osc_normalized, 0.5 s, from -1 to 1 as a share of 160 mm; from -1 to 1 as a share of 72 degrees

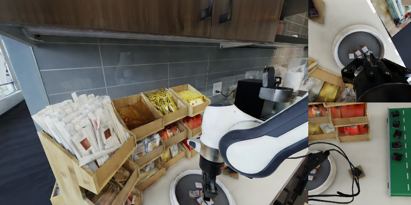R 349 174 56, -4 10 -99, -71 70 10, 21. Camera 167 491 528, 81 -49 -32, -53 -85 -4

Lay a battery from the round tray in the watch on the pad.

[0.000, 0.005, 0.006, -0.027, -0.017, 0.005, 1.00]
